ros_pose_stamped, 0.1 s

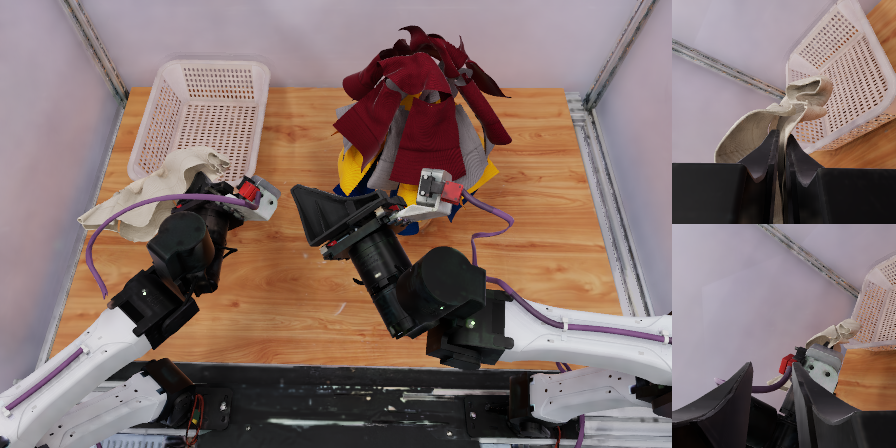R 174 44 449, 86 47 19, 40 -41 -82, 30. L 295 231 299, 100 0 -6, -5 -57 -82, 5. Camera -161 -6 962, 50 3 -87, 3 -100 -2
right_pose: {position: {x: 0.1738, y: 0.0442, z: 0.4485}, orientation: {x: -0.618, y: 0.153, z: -0.569, w: 0.520}}
right_gripper: {position: 0.0298}
left_pose: {position: {x: 0.2950, y: 0.2314, z: 0.2990}, orientation: {x: -0.646, y: 0.337, z: -0.608, w: 0.315}}
left_gripper: {position: 0.0050}

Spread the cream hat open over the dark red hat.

right_pose: {position: {x: 0.1768, y: 0.0530, z: 0.4510}, orientation: {x: -0.591, y: 0.181, z: -0.529, w: 0.581}}
right_gripper: {position: 0.0304}
left_pose: {position: {x: 0.2978, y: 0.2364, z: 0.3321}, orientation: {x: -0.681, y: 0.241, z: -0.654, w: 0.223}}
left_gripper: {position: 0.0000}
